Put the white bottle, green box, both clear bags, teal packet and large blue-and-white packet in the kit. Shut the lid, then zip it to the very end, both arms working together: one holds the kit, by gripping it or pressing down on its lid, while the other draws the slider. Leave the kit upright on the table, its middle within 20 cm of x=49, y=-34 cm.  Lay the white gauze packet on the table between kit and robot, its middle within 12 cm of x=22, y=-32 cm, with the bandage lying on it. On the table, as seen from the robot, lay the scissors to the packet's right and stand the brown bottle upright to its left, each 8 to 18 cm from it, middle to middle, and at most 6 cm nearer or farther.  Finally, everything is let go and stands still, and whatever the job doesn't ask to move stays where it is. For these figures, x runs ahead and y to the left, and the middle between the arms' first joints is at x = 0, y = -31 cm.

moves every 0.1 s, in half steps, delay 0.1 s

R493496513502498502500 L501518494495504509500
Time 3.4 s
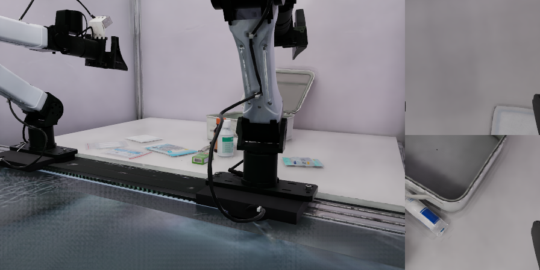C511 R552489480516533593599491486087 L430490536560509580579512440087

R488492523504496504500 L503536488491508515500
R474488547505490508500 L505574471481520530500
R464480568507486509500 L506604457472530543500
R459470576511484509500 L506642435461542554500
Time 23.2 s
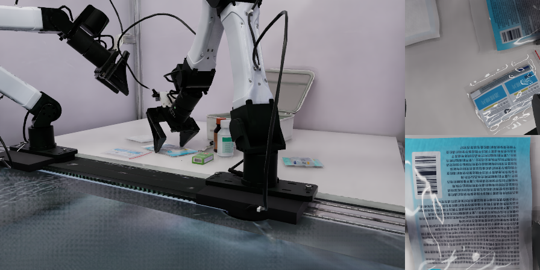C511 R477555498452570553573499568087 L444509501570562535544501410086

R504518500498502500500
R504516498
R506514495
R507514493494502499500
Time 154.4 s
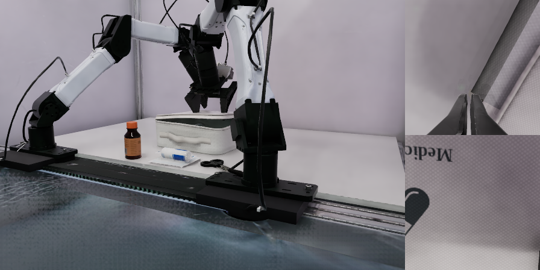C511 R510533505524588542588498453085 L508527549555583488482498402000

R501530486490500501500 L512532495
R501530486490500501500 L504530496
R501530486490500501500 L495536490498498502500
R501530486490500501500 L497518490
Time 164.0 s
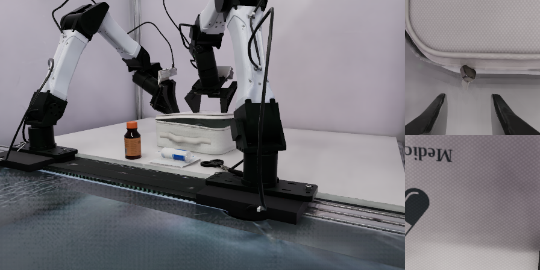C511 R510533505524587542588498453085 L479532543577550460446518418027

R499530486490500501500 L522504494
R499530486490500501500 L521502490
R501530486490500501500 L521502488
R501530486490500501500 L517504488
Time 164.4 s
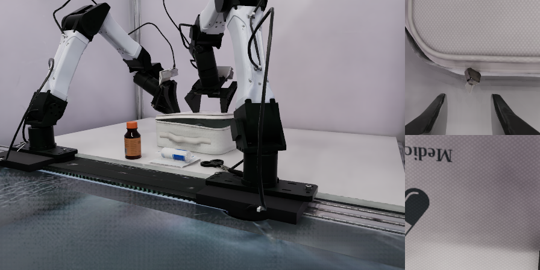C511 R510533505524587542588498453085 L480533543577550461446519418027

R499530486490500501500 L509504491
R499530486490500501500 L503506492
R501530486490500501500 L501506492
R501530486490500501500 L501506492
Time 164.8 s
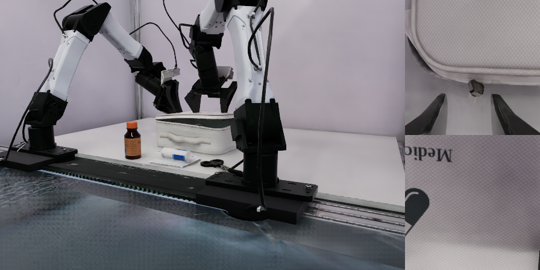C511 R510533505524587542588498453085 L482532543578549461446519418027

R499530486490500501500 L501506492
R499530486490500501500 L501506492
R501530486490500501500 L501500494
R501530486490500501500 L502496498
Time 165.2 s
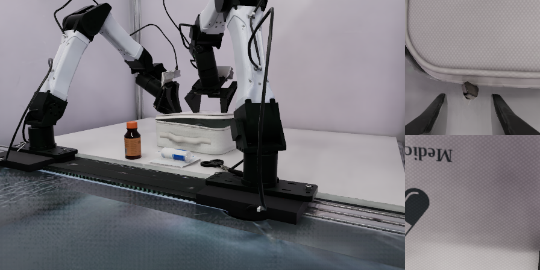C511 R510533505524587542588498453085 L482534542577550460446517418027

R499530486490500501500 L500490502
R499530486490500501500 L500488504
R499530486490500501500 L500488502
R501530486490500501500 L500490502
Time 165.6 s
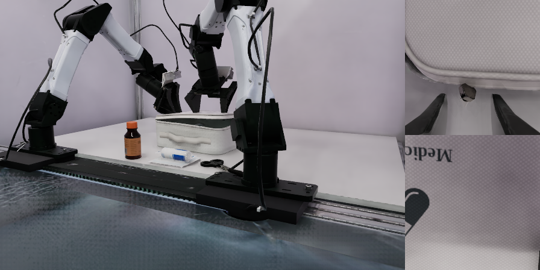C511 R510533505524587542588498453085 L482534542577551461446518417027

R499530486490500501500 L500494502
R501530486490500501500
R501530486490500501500
R501530486490500501500
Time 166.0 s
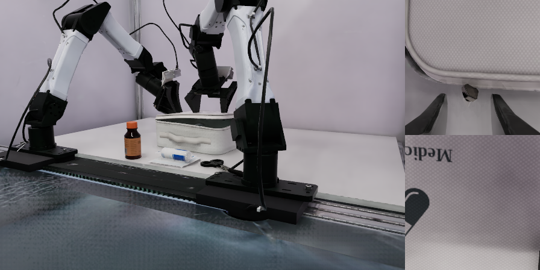C511 R510533505524587542588498453085 L482533542577551461446518418027

R501530486490500501500 L502500500
R501530486490500501500 L504500498
R499530486490500501500 L504500498
R499530486490500501500
R499530486490500501500 L504500498
R501530486490500501500
R501530486490500501500
R499530486490500501500
R501530486490500501500
R499530486490500501500
R499530486490500501500
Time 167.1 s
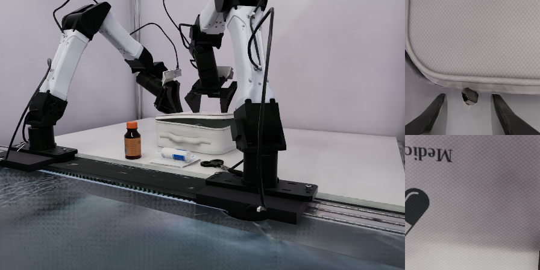C511 R510533505524587542588498453085 L482533542577550461446519418027

R499530486490500501500
R499530486490500501500
R501530486490500501500
R501530486490500501500
R499530486490500501500 L498502500500500500481
R499530486490500501500 L498502500500500500481
R499530486490500501500 L498502500500500500486
R501530486490500501500
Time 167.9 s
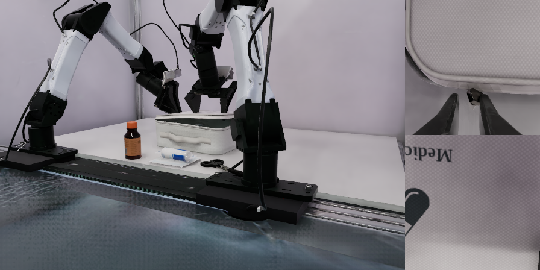C511 R510533505524587542588498453085 L482533542577550461446519418011

R501530486490500501500
R499530486490500501500
R499530486490500501500
R499530486490500501500
R501530486490500501500 L498502496502500500500
R501530486490500501500 L495502494
R499530486490500501500 L493500489504500500500
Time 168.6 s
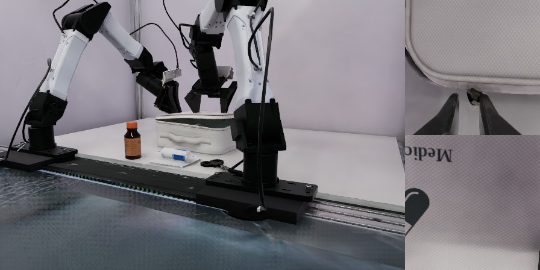C511 R510533505524587542588498453085 L482533542577550462447520418011

R499530486490500501500 L488500483504500500500
R499530486490500501500 L484500475506500499500
R501530486490500501500 L479500470506500499500
R499530486490500501500 L479500468508500499500
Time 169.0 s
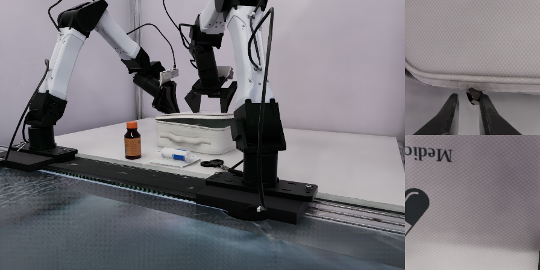C511 R510533505524587542588498453085 L480533539578550463447522418011

R499530486490500501500 L479500468508500499500
R499530486490500501500 L479500470508500499500
R501530486490500501500 L479500472508500499500
R501530486490500501500 L479500472510498501500
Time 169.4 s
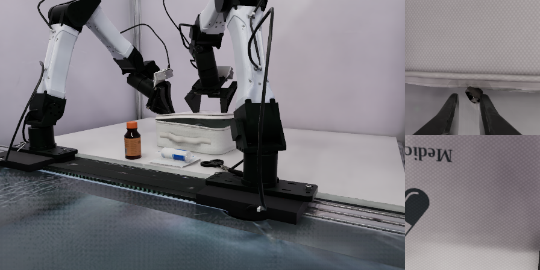C511 R510533505524587542588498453085 L476533533579550464447525419011

R499530486490500501500 L479500474510496501500
R499530486490500501500 L479502474512494503500
R499530486490500501500 L481502474510494503500
R499530486490500501500 L481502474511492505500
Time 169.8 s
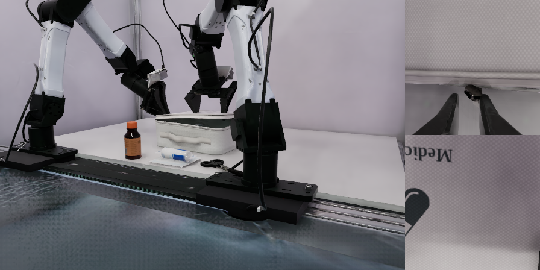C511 R510533505524587542588498453085 L473533528579552468448529420011

R499530486490500501500 L481502474511492505500
R499530486490500501500 L481502472511492505500
R499530486490500501500 L481502472511492505500
R499530486490500501500 L483502473507492505500
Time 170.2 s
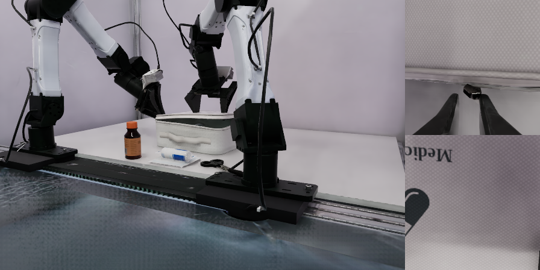C511 R510533505524587542588498453085 L469533523579555473450534420011

R499530486490500501500 L483502473503490506500
R499530486490500501500 L488502479498490504500
R499530486490500501500 L493502485496490504500
R499530486490500501500 L497502490496490502500
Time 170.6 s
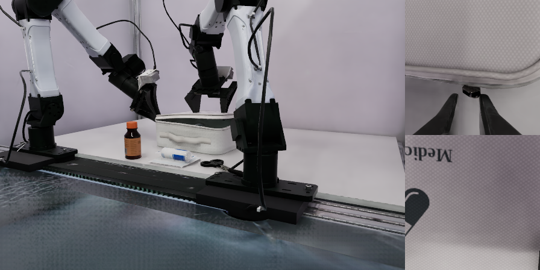C511 R510533505525587542588498453085 L467534518579557478452535419011

R499530486490500501500 L499502494496492502500
R501530486490500501500 L500502496496494502500
R501530486490500501500 L502502498496494502500
R499530486490500501500
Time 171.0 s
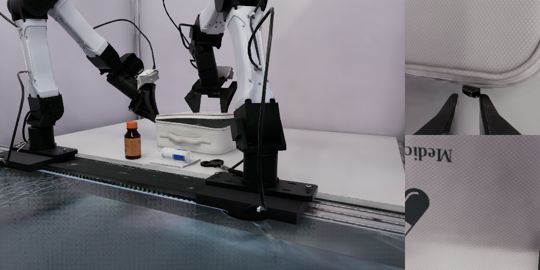C511 R510533505525587542588498453085 L466534517579558479454534418011

R499530486490500501500
R499530486490500501500 L504502502
R499530486490500501500 L504502502
R499530486490500501500 L504502502
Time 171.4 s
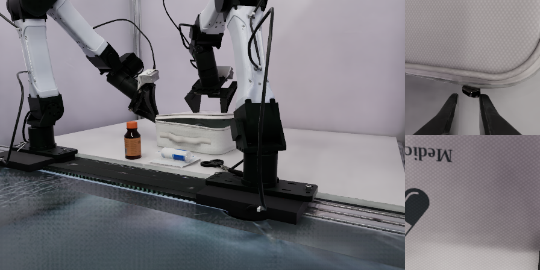C511 R510533505525587542588498453085 L466533516579558480455533417011

R499530486490500501500 L504502502
R499530486490500501500 L502502502
R499530486490500501500
R501530486490500501500
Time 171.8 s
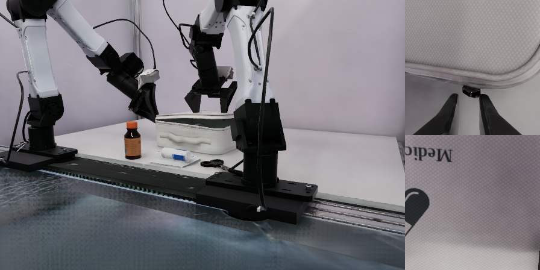C511 R510533505525587542588498453085 L466533516579558480456532416011

R501530486490500501500
R499530486490500501500
R499530486490500501500
R499530486490500501500
R501530486490500501500 L502500502502502500500
R501530486490500501500 L502500500
R499530486490500501500
R499530486490500501500 L500500498500500500500
R499530486490500501500 L500500496498496500500
R499530486490500501500 L497500492496494500500
R499530486490500501500 L495500488494488501500
R499530486490500501500 L493500485492486501500
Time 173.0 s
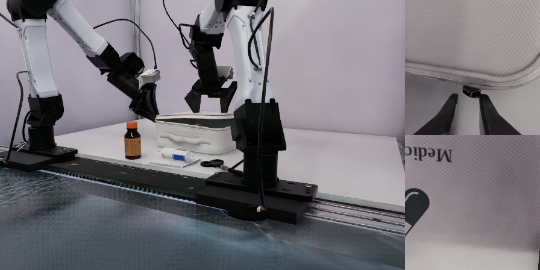C511 R510533505525587542588498453085 L466534517579558482457533416011

R499530486490500503500 L490500481488482503500
R499530486490500503500 L488502477486482503500
R499530486488500503500 L488500475482478502500
R499530486488500503500 L487502473480478502500
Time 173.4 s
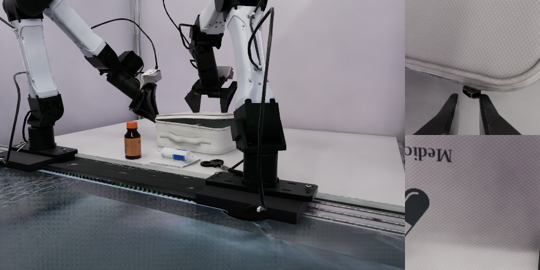C511 R510533505525587542588498453085 L466534516580559487463531413011

R499530486490500503500 L487502471478474502500
R499530486490500503500 L487500471476474500500
R499530486490500501500 L487502469474472500500
R499530486488500503500 L489500469472470499500
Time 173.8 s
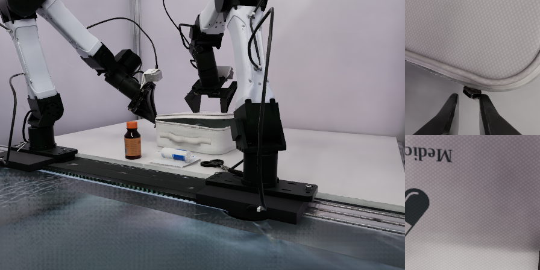C511 R510533505525587542588498453085 L465533515580559493473527407011

R499530486488500503500 L491500471470468499500
R499530486490500503500 L491500471470468497500
R499530486490500503500 L492500475472466497500
R499530486490500503500 L492500477472466497500
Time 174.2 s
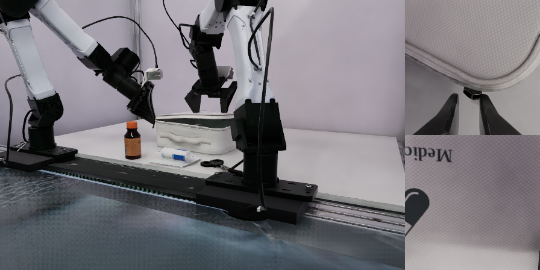C511 R510533505525587542588498453085 L465533513581559499486517402011

R499530486488500503500 L494500478474466496500
R499530486490500503500 L494500480475466494500
R499530486490500503500 L494500482475466494500
R499530486490500503500 L494500482477464494500
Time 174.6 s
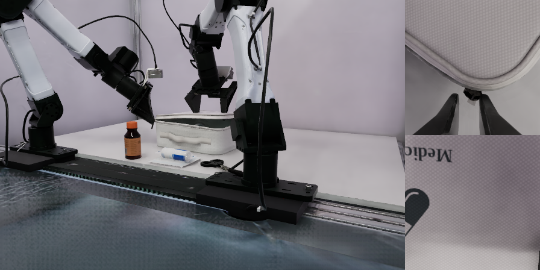C511 R510533505525587542588498452085 L465533511581559506502508400011

R499530486488500503500 L496500484477464494500
R499530486488500503500 L496500484479464492500
R499530486488500503500 L497500488479462492500
R499530486490500503500 L497500490481462492500
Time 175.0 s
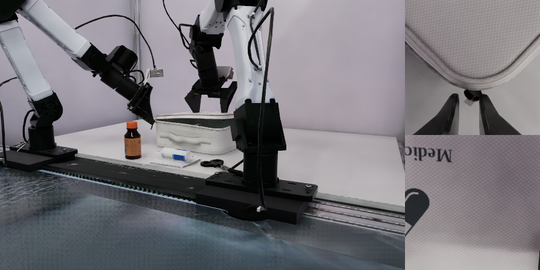C511 R510533505525587542588498452085 L465533509580559513516500401011

R499530486490500503500 L495500494481460492500
R499530486488500503500 L496500496481460492500
R499530486488500503500 L496500498481458492500
R499530486488500503500 L496500498483458492500
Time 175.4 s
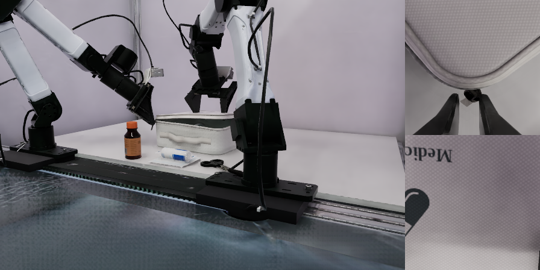C511 R510533505525587542588498452085 L465533507579558520530492405011

R499530486490500503500 L496500500483456490500
R499530486490500503500 L496500500485456489500
R499530486490500501500 L496500502485456489500
R499530486488500503500 L496500502485456489500
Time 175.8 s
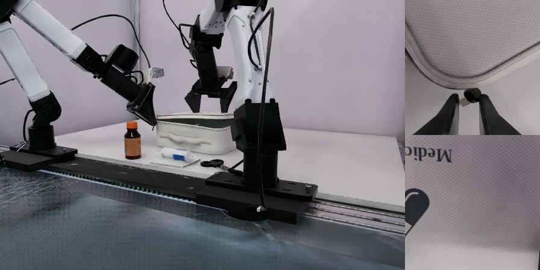C511 R510533505525587542588498452085 L467533505577558527543484411011

R499530486488500503500 L494500505487458491500
R499530486488500503500 L496500502487458491500
R499530486488500503500 L498500500489462491500
R499530486488500503500 L500500500489464491500
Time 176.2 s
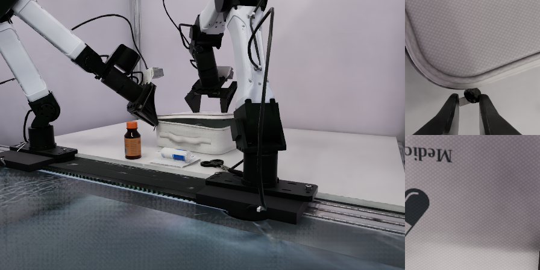C511 R510533505525587542588498452085 L468533504574557536556478420011

R499530486488500503500 L500500500489466491500
R499530486490500503500 L502500500489468493500
R499530486488500503500 L506500497489472493500
R499530486488500503500 L508500497491474495500
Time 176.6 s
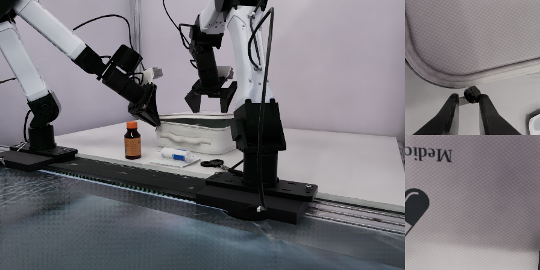C511 R510533505525587542588498452085 L469533503571555543564473428011

R499530486490500503500 L513500493491476495500
R499530486490500503500 L519500490491478495500
R499530486488500503500 L523500488491480495500
R499530486488500503500 L525500488491482495500
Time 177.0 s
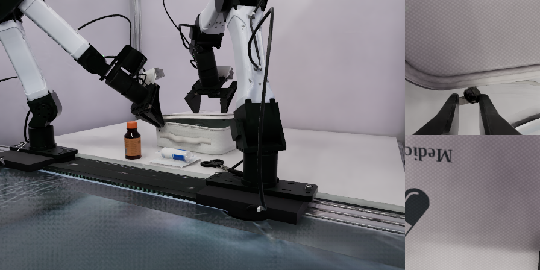C511 R510533505525587542588498452085 L472533501568555548570470435011

R499530486488500503500 L527500487492484497500
R499530486490500503500 L527500487494486497500
R499530486490500503500 L527500485496490498500
R499530486488500503500 L527500485496492500500
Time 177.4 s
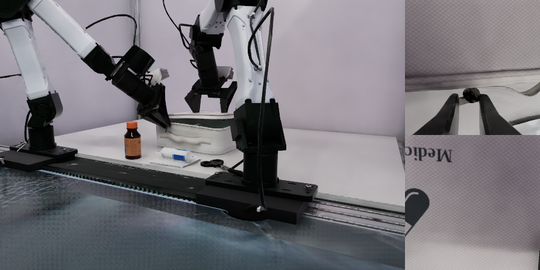C511 R510533505525587542588498452085 L477533498567555550572466440011

R499530486488500503500 L529500483
R499530486488500503500 L529498483
R499530486488500503500 L525498484
R499528486490500503500 L521498486
